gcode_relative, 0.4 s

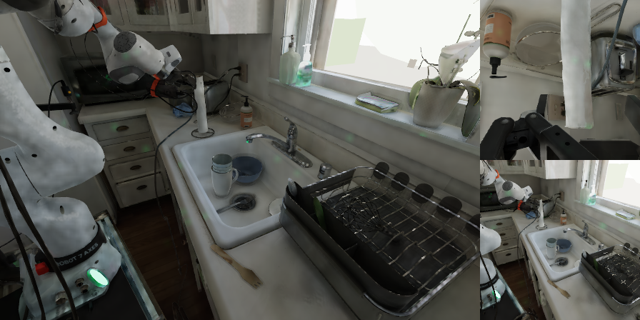R 571 340 270, 76 34 -56, -40 91 0, 80. Camera 65 -525 501, 58 61 -54, 72 -69 0

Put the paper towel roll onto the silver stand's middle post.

G91 G1 X0.3 Y-0.7 Z0.5 A0.0 B0.0 C0.0 S80.0
